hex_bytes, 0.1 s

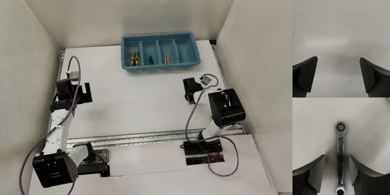R 304 961 532, 50 65 57, 76 -1 -65, 45. L -357 815 446, -8 68 73, 99 0 11, 84. Camera 979, -1 88 47, 100 1 0

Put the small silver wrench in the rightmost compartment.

800800800800800800FFF800800800800800800000
